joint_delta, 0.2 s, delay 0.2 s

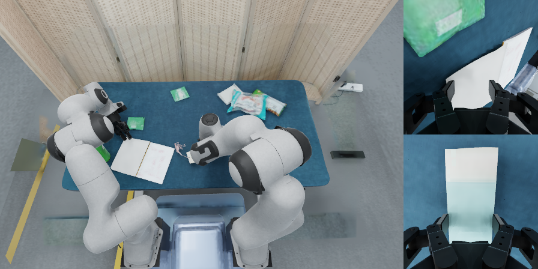R joints 21 10 5 -149 -4 159 55, 395 -55 62, 1 0 -100, -95 -32 -1, 63. L joints 31 51 -11 -85 -5 89 4, 486 395 36, -57 -47 -67, -21 -71 68, 51. Camera -106 -22 1211, 46 0 -89, 0 -100 0

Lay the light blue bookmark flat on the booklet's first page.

R526521533531488484465479 L500500500500500500500501
